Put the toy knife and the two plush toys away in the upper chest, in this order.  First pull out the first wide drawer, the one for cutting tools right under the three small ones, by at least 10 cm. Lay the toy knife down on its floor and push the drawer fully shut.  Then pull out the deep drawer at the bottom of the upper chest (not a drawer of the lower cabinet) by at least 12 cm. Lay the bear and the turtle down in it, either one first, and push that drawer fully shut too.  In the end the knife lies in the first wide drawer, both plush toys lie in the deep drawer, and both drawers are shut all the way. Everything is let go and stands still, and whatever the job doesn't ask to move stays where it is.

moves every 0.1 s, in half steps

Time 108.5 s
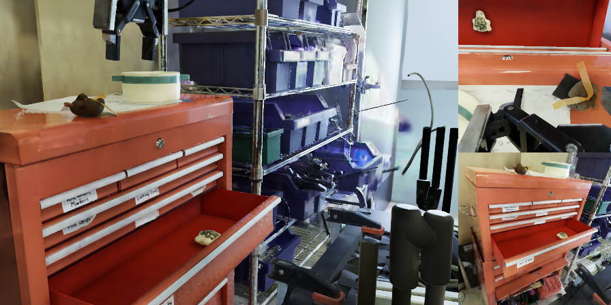C513 R458504425490599504458499409083e574413380

R434508492498506493500
R452508494498508493500
R458508496498508493500
R464508497500508494500
R466506497499506496500
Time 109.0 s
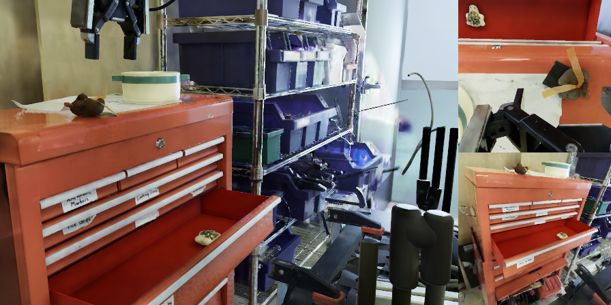C513 R451503424491600503458499409083e568416380

R466508496499506496500
R467508494497506495500
R468508494497506495500
R472510497499508496500
R478510498499506496500
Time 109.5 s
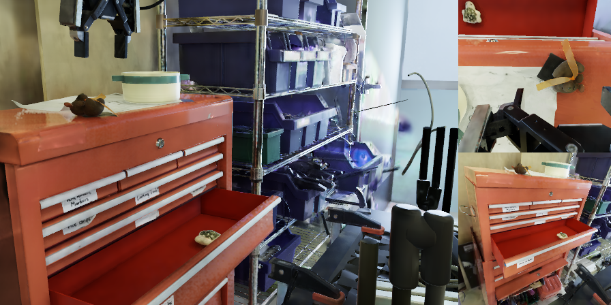C513 R448503423492600502458499409083e565418380

R484512498499506496500
R486512497499506496500
R488510497499506496500
R488510497499506496500
R490510498499506498500
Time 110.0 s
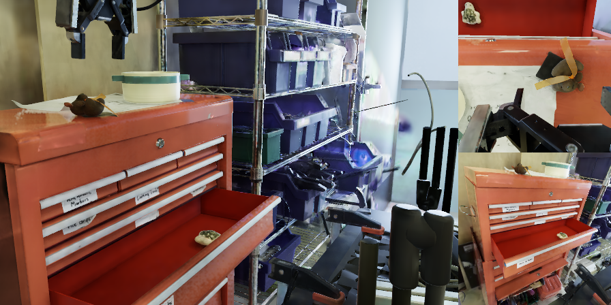C513 R447503423493600502457499410083e563419380

R492508500
R496504501
hold
hold
R502496499
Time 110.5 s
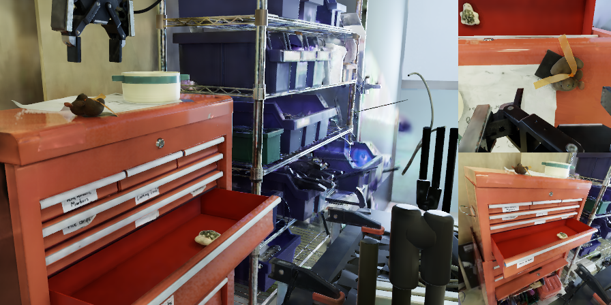C513 R446504423493600502455499411083e561421380

R502498499
R504500499
R504500499
R504500499
R504500499
R504500499
R504500499
R504500499
R504500499
R504500499
R504500499
R502498499
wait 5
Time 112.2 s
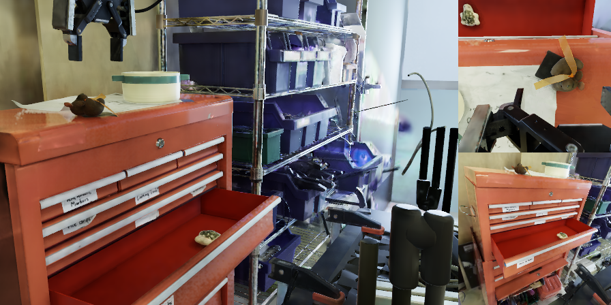C513 R446504423493600502455498411083e561420380

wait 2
R494514492500504498500
R489526487499510496500
R481548479498518491500
R475562477497524487500
R474560481499522487500
R471558491501516490500
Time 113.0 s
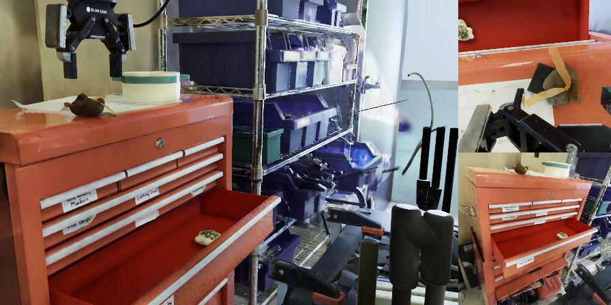C513 R446512419498600500447499415083e559423380

R472550495501512494500
R476542498501508496500
R475534500500506498500
R475530502
R474528504
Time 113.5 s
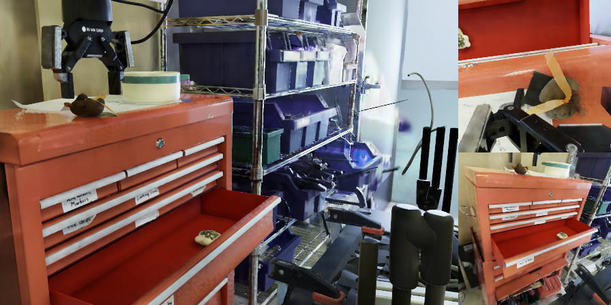C513 R445518418501600498445499417083e555425379

R474528506
R474528506
R476528506
R476524506
R478520507
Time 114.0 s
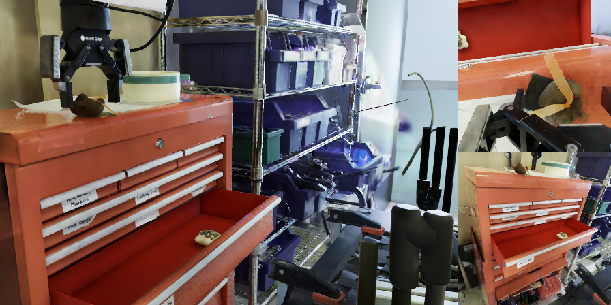C513 R445521418501600499445499417083e554427379

R480514507
R480512507
R480510507
R480510507
R482510506
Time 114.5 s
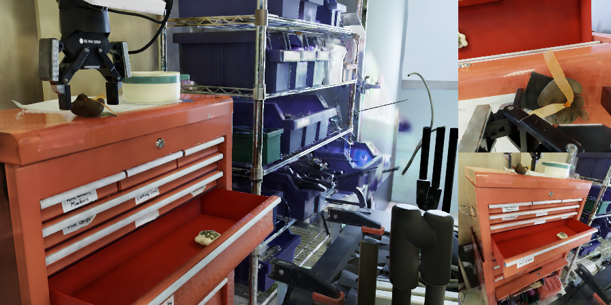C513 R444522418500600499444499417083e554427380

R484506504
R489504503
R493500502
hold
R501496502
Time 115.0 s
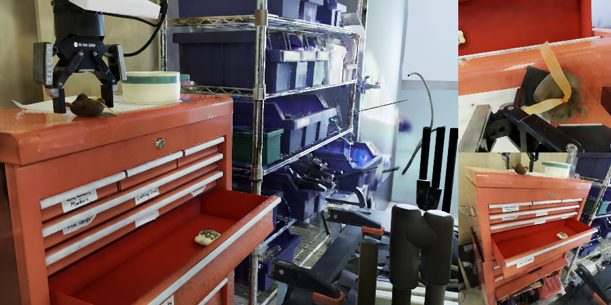C513 R442523418500600500444500417083e552429380

R504496501
R506498501
R506500500
R504500499
R505500497
R505500497
R505500497
R505500497
R505500497
R505500497
R505500497
R505500497
R505498497
R502498499
hold
R502498499500500500460
R502498499500500500460
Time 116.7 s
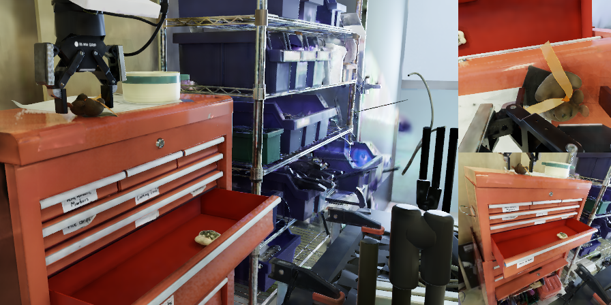C513 R442523419500600500443500418075e552429380

R502498499500500500460
R502498499500500500460
R502498499500500500460
R502498499500500500460
R502500499500500500460
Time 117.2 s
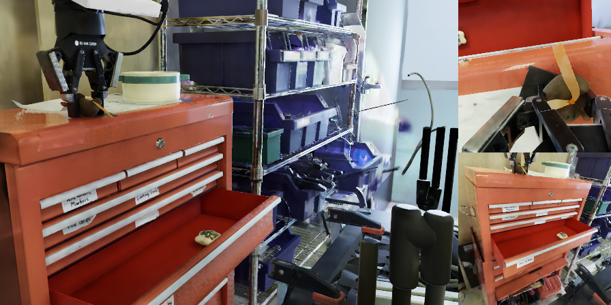C513 R442523419500600500443500418039e552429380

R500502498500500500462
R500502498500500500462
R500502498500500500462
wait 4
R500482500
R502464500
R528442488504498501490
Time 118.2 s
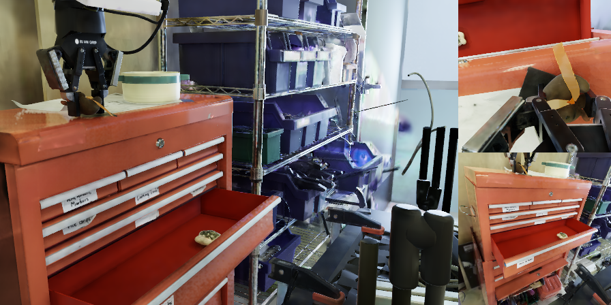C513 R442521418500600499444499417039e554427379

R553426476505498503490
R578440468509496504490
R596458464513496507490
R602480464514496510490
R581492475513496507490
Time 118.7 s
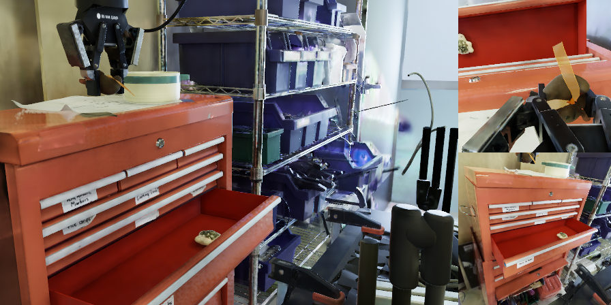C513 R454514411498600502446501416039e566417376

R577514480514496510490
R569530487515496512490
R571544489517494515490
R555562495517494515490
R536572505515494514490
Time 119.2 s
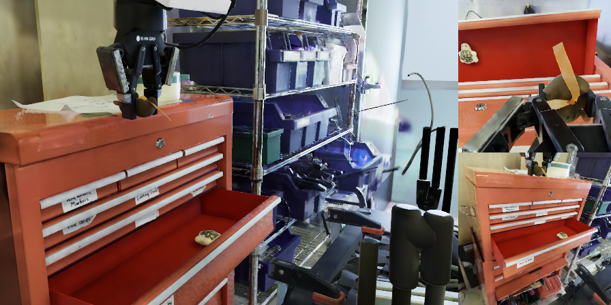C513 R467523406493599508449504414039e578411375

R517578515515494514490
R503556519514496512490
R492560523514496512490
R483566527514496512490
R478580530515496512490
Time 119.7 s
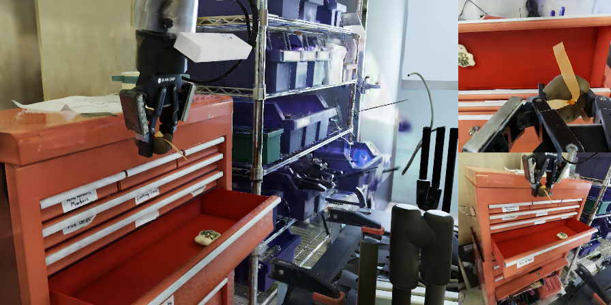C513 R472536406487598512452505412039e577411375

R476566529515498508490
R474572531515496508490
R470576530514496510490
R467584531514494512490
R470570528512496509490
